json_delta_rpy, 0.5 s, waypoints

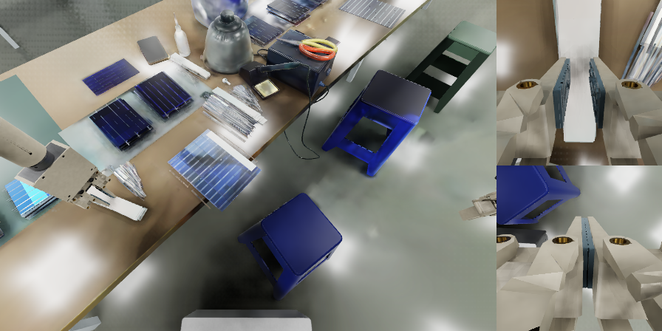R 504 -465 100, 0 0 -100, 5 -100 0, 0. L 555 341 44, 0 0 -100, 93 -37 0, 14. Base. Head 0 62. Camera 382 0 541, 47 0 -88, 0 -100 1

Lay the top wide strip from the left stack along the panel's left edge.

{"right": {"position": {"x": -0.2, "y": -0.2, "z": 0.0}}, "left": {"position": {"x": -0.3, "y": -0.5, "z": -6.4}, "grip": 0.17}}
